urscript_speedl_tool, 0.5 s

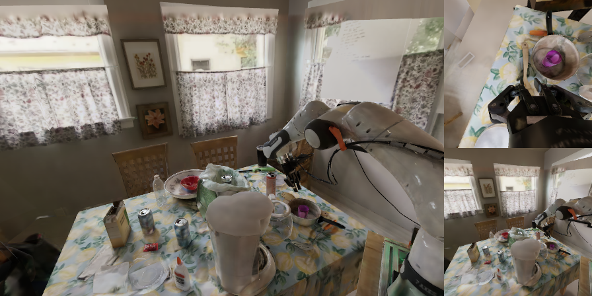R 393 637 925, 32 88 -36, -75 -1 -66, 34. Camera 722, -2 36 93, 100 7 0

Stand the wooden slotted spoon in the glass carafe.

speedl(in_tool([0.000, 0.000, 0.000, 0.00, 0.00, -0.01]), a=5)
rq_move(156)
